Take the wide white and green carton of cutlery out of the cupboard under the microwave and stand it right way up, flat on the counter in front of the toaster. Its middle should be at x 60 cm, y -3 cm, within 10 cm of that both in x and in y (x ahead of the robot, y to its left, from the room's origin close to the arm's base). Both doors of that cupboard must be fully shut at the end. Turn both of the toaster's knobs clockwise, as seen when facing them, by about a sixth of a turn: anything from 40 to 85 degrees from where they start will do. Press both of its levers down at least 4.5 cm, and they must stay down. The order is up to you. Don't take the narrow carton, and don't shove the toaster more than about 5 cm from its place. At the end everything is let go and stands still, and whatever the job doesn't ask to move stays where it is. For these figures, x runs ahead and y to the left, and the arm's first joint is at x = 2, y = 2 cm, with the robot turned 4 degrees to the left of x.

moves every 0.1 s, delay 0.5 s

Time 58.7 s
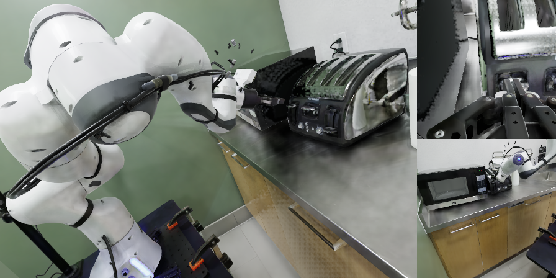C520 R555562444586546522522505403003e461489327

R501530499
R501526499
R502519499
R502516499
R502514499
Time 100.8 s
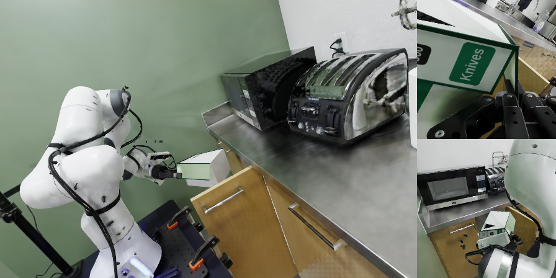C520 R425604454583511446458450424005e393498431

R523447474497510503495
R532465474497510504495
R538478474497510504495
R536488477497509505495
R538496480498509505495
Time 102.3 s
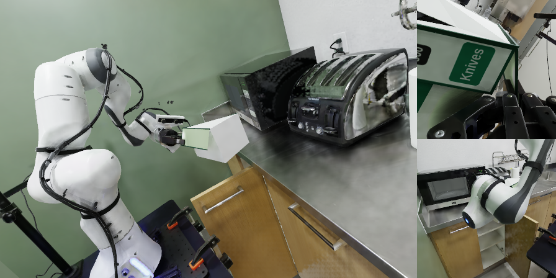C520 R453563433559504419431450447005e407472412

R537505494500503504495
R539505493500504504495
R541506494500504504495
R546507494500504504495
R539507498500503504495
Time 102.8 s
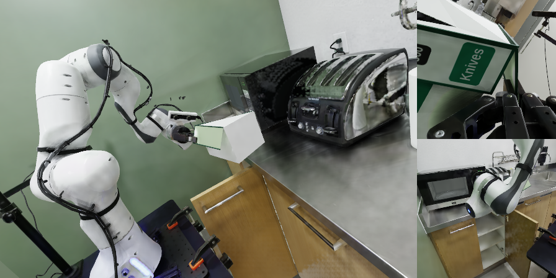C520 R466563427553504415428450453005e413472411

R541508498500504504495
R543509499500504504495
R548509498500505504495
R542508501500504503495
R540512501500503503495
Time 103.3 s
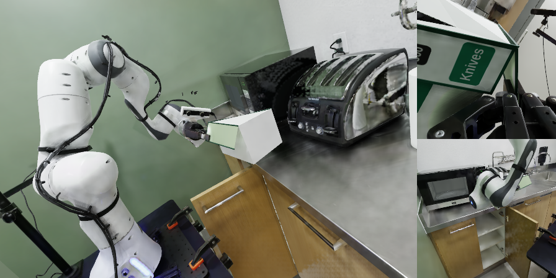C520 R478563421547504412425450458005e418472410

R536515503500502503495
R531516506500501503495
R525519508500500503495
R521520510500499503495
R518520511500498503495
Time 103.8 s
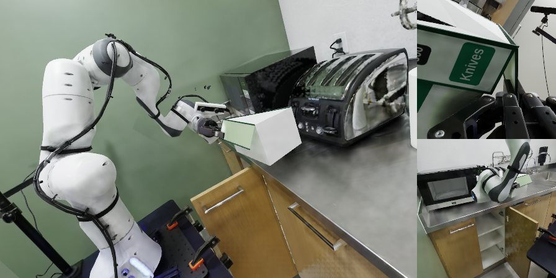C520 R493564414539504408421449464005e424475410

R515516512500498503495
R514514511500498503495
R514513511
R515513510
R516514509
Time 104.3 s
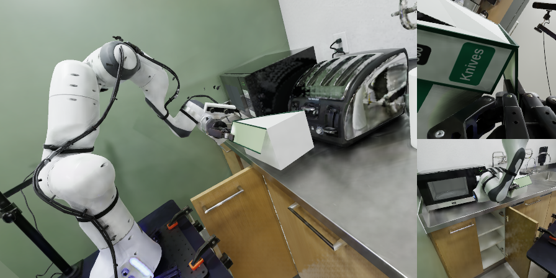C520 R499569411536504407420449467005e428478411

R516515509
R515513509
R514511510
R513508510
R512506511
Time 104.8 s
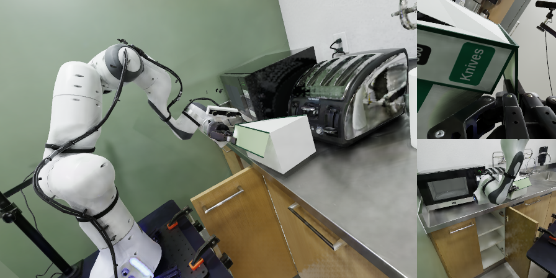C520 R500572412536504407421448467005e429480412

R512506511
R512505510
R510505509
R507504506
R503502504
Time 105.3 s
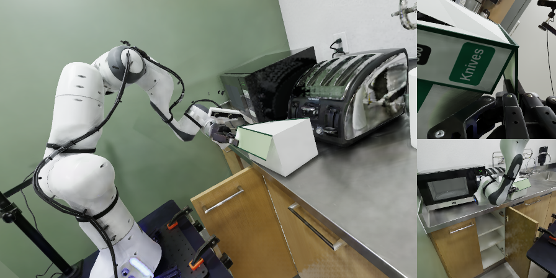C520 R501574411536504407421448467005e430482413

R501500502
hold
R498500501
R498500501
hold
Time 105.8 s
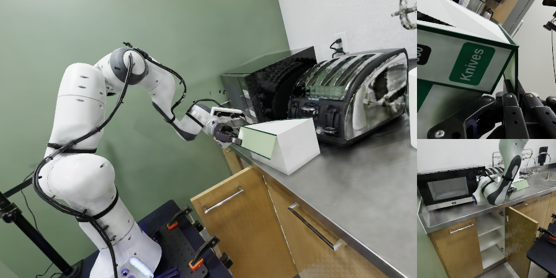C520 R504576413537505407422448466005e431483414

hold
hold
hold
hold
R499500498500500500519
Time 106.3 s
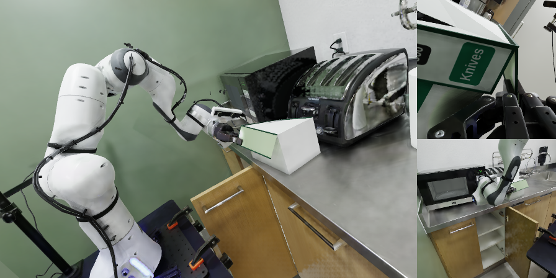C520 R504576414538505408422447466005e431484415

R499500498500500500519
R499500498500500500518
R498503499501500501509
R498504500
R498504500
R498504500
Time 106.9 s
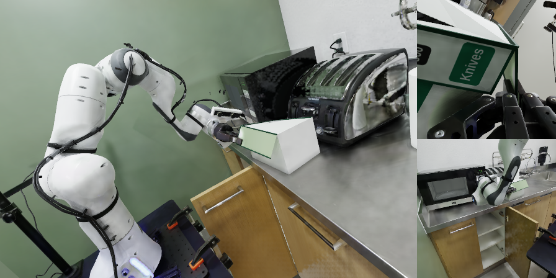C520 R504575414538504408422447466010e431484415

R498504500
R498504499
R498504499
R499504499
R493502512
R488500526
R488499527
R484497533
R482497536500503500500
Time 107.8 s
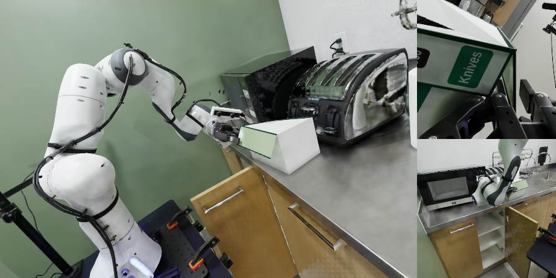C520 R504575414538504408422447466024e431484415

R475503526507505501500
R470509515514507502500
R466512503519508503495
R465512495524508502495
R465512488526507502489
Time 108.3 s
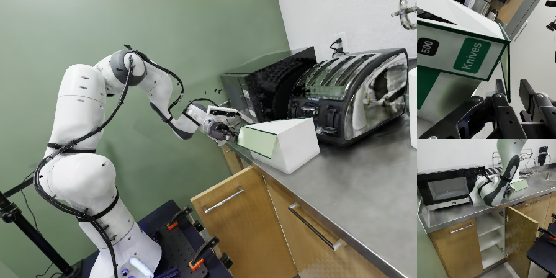C520 R500575421540507409424448462024e429483416

R464511483527507502493
R467513475527507502489
R469515469527507502494
R473518461527508502488
R476520456527508502493
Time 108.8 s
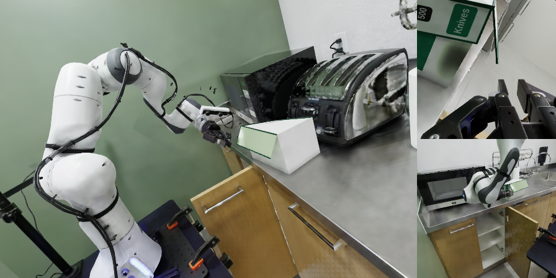C520 R489580427534526409424451458018e426480413

R483513464519506501495
R484514463519506501500
R485516464521506501500
R487514471517506501500
R488515466518507501500
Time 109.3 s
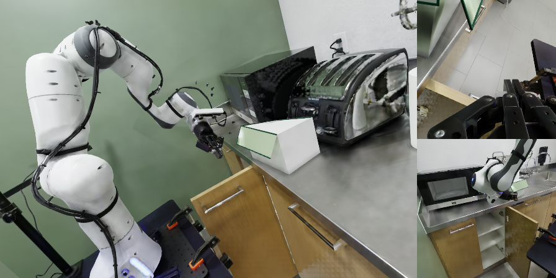C520 R479587421525556421423462449002e422465398

R487516464520507502500
R490513471517506502500
R489516468519506503500
R489519469522505503500
R492514477517504503500
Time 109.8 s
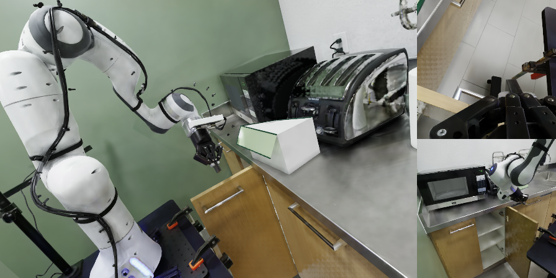C520 R474594409519574435422471445000e417457383

R493521480518504503500
R496529487520504503500
R498526492516503502500
R500532494515503503500
R503538499516502503500
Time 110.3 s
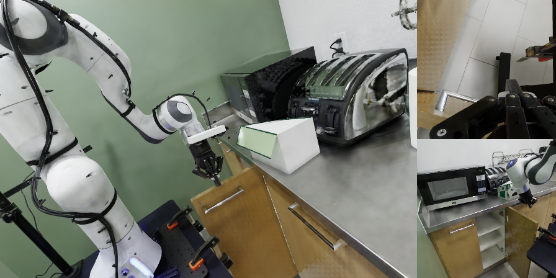C520 R471602398512587453418482445000e412453372

R505539501515502503500
R505546500509501502500
R505550500504501502500
R502539509500500501500
R502528517499500500500
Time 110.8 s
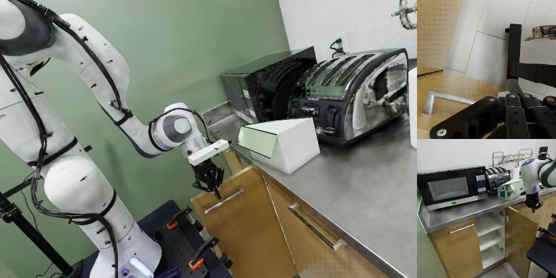C520 R467611395508596473416492447000e414453368

R502517525498499499500
R501509529498498498500
R498505534496494496500
R496504538495491495500
R495504544492488494500
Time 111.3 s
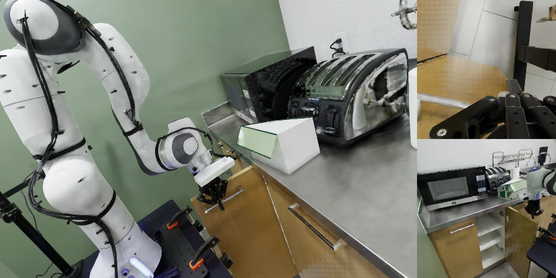C520 R465623396505599485416496446000e426457375

R496504549491485493500
R500505542492487493500
R503505544492486493500
R505506545492486493500
R507507544491486493500
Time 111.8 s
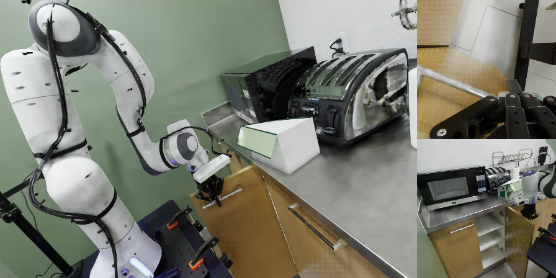C520 R462625406508598484420496440000e427459382

R510507548491485492500
R513508550491484492500
R514509548492485493500
R519509549491484493500
R523509549491483493500
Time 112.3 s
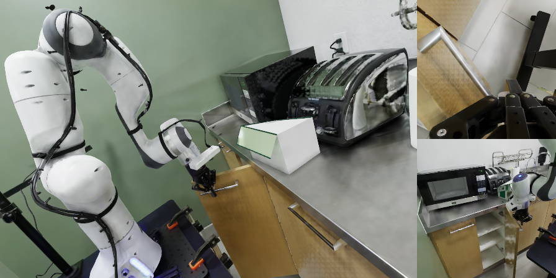C520 R458624421518596479433496426000e423461389

R525509547491483493500
R528509547491483493500
R531509547490482492500
R532509544490483492500
R536509544490482492500
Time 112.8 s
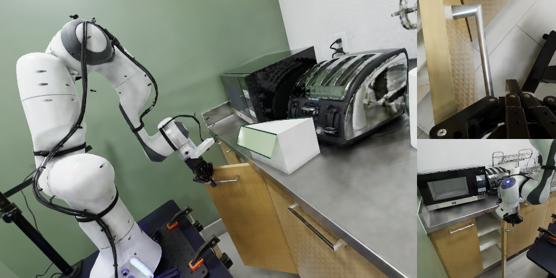C520 R460624437529593476448495415000e421464397

R540509544491482492500
R540509542492483493500
R540509538492484493500
R538508533492486493500
R535507528493488494500
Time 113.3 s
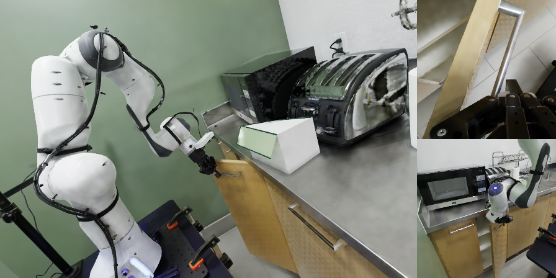C520 R466624452541588476466490407000e422469404

R528506520495492495500
R526505516495494495500
R525504512495494495500
R525504511496495495500
R522503509496496495500
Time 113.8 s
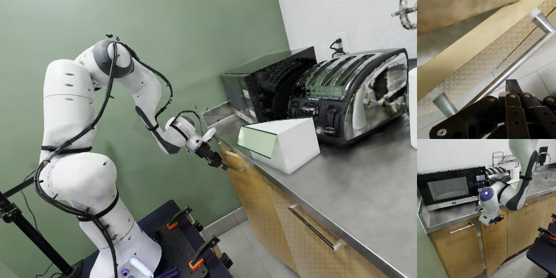C520 R476625464550584479484485403000e424475410

R521503509496496496500
R520503508496496496500
R521503508496496496500
R521503508497496495500
R521503508497497496500
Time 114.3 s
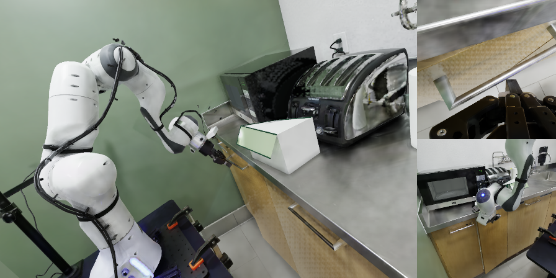C520 R481625469554582480490482402000e425478413

R518503506497498496500
R516503505497498496500
R514503504497499497500
R513503503497499497500
R512503503498499497500
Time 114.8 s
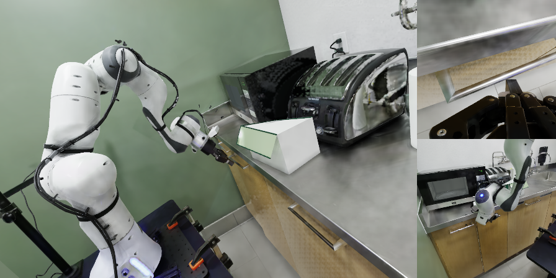C520 R484625471555581481494481402000e426480414

R512503502498499497500
R511503502498499497500
R508503501
R506501502
R505498502
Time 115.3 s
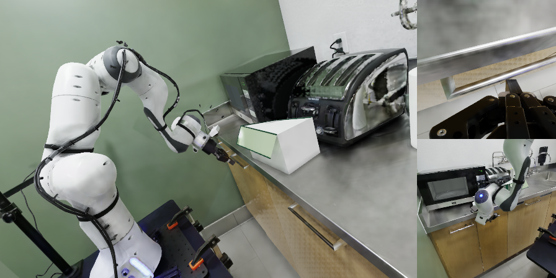C520 R486625471556581481495481402000e426480414

R503496502
R503495502
R503495502
R492487499
R480479496
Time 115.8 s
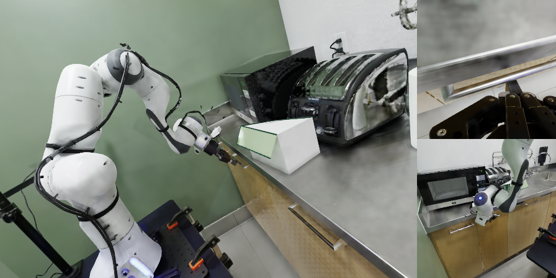C520 R488627472558579480495479402000e427482416

R470470493
R460463489
R455451484504500498500
R450445478506499496500
R449439473508499495540
R449436470509498494540
R459453471507499496540
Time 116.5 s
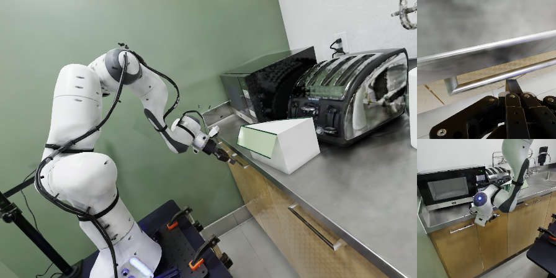C520 R486624473559578480497478402000e424480415

R470472473505500498540
R480490476503501500540
R486501479501502501540
R487506483501502502540
R488506485501502502540
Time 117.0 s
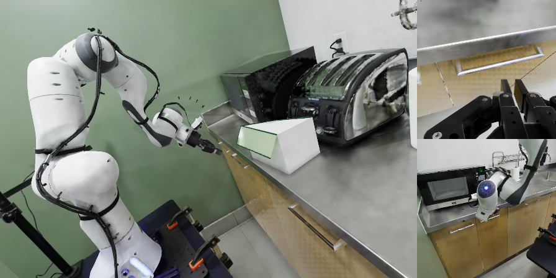C520 R474604473566574488499485401016e415467405

R489504488501501502532
R492501493501500501523
R495498497501500501514
R499498500501500501506
hold
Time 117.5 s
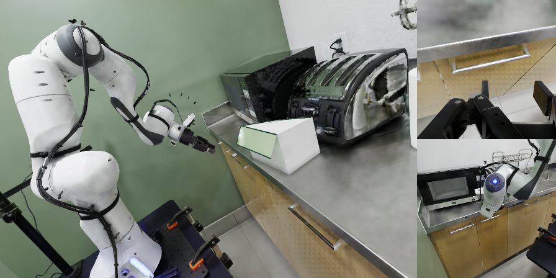C520 R470598469568573490499487401060e412462398

R501501502
R500503502
R499503502
R499503502
R499502501
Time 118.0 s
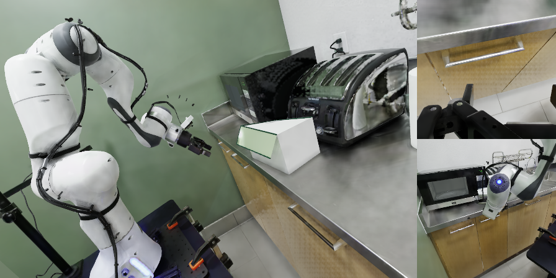C520 R468599466567574490499488401088e411461396

R500502501
R500502501
R500502501
R500502501
R500502501
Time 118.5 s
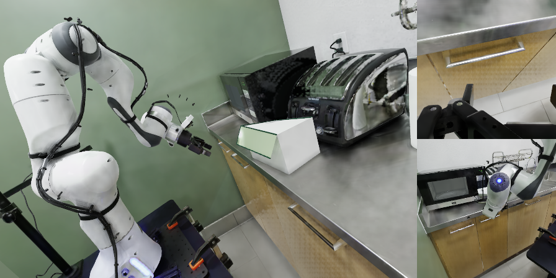C520 R468599466567574491499489401088e411461396

hold
hold
hold
R501500502
R501499502
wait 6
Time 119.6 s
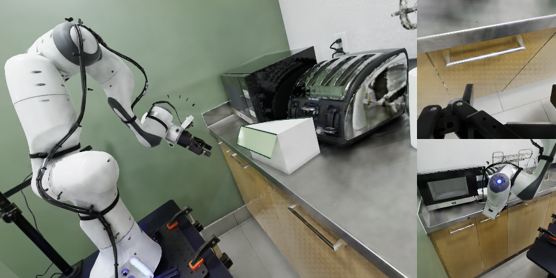C520 R468599466566574491499488401088e411461396

hold
hold
hold
hold
hold
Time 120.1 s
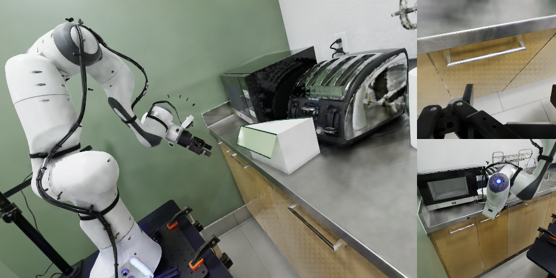C520 R468599467566574491499488401088e411461396

done
